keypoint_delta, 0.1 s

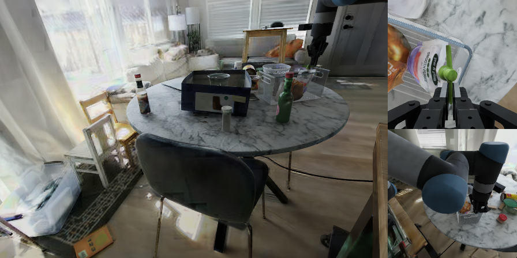R 541 185 902, 0 100 1, 85 -1 52, 4. Camera 334, -3 49 87, 100 7 0

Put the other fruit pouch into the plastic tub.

R500500500504500502496500498
